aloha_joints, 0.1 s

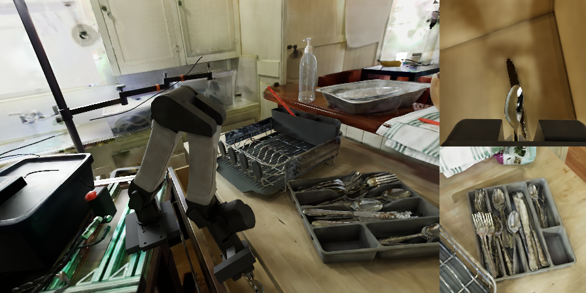R joints -40 123 22 43 12 59, 219 -185 -134, 25 -50 -83, -93 12 -36, 6. Camera 51 -532 444, 30 85 -43, 92 -38 -11
[-0.703, 2.143, 0.378, 0.748, 0.218, 1.021, 0.09]

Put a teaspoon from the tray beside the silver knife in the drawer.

[-0.688, 2.248, 0.394, 0.880, 0.179, 1.075, 0.00]
